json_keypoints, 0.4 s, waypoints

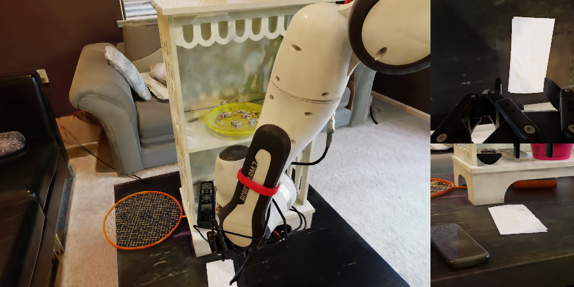R 543 191 127, 5 -3 -100, 46 89 0, 60. Camera 126 532 798, 71 -50 -51, -59 -80 -4
{"arm": {"points": [536.9, 194.3, 247.2, 524.1, 155.6, 127.5, 561.1, 226.0, 127.2]}}

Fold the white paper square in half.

{"done": true}
